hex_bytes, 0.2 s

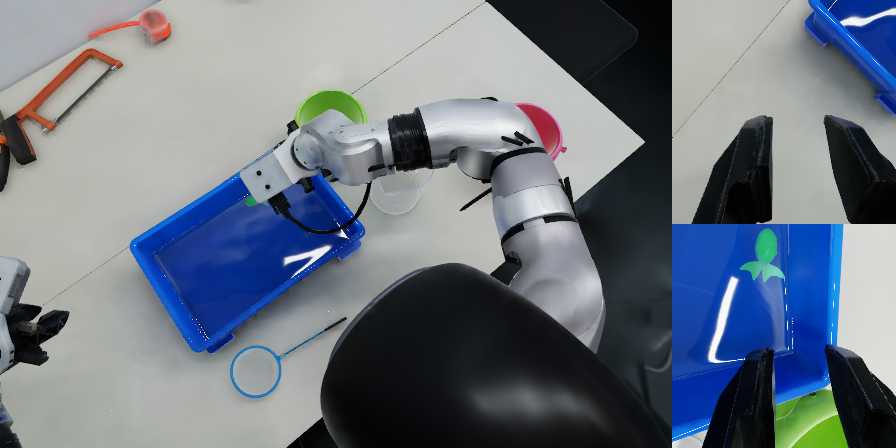R -76 619 295, -40 89 22, -52 -41 75, 30. L -337 537 67, 4 89 45, 98 5 -18, 31. Camera 726, 0 95 31, 100 0 0

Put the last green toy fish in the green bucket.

8687A18717CA84783D9CE8008008008008008009D4
